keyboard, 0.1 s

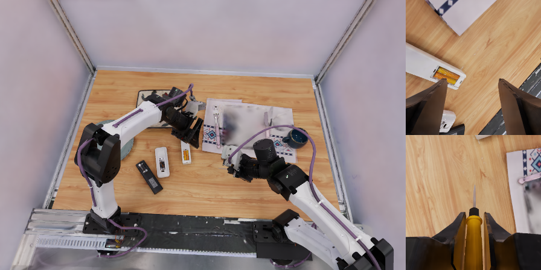R 111 791 287, -71 63 32, 27 -17 95, 17. L -31 832 414, 59 81 -4, 64 -49 -59, 62. Camera 937, 1 88 47, 100 -1 0

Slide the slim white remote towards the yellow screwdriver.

R> d3 r1 s2 k1 e2 l1 x17 L> a2 f2 w6 k1 q3 j2 x1
